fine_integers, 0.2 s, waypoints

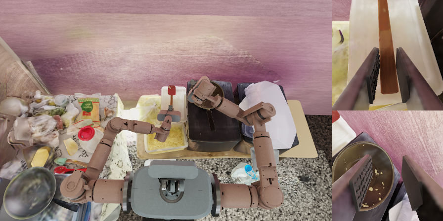R 649 -161 500, 76 -15 -64, 46 -58 68, 34. L 600 5 233, 71 -9 -70, -8 -100 5, 19. Camera -94 19 1506, 48 2 -88, 3 -100 0
64880,-16068,50038,22246,10440,9298,3391,60004,490,23322,28329,-832,11771,1884

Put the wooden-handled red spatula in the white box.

64710,-16172,49490,22271,10490,9167,3376,63189,7173,33494,28210,-237,12049,0
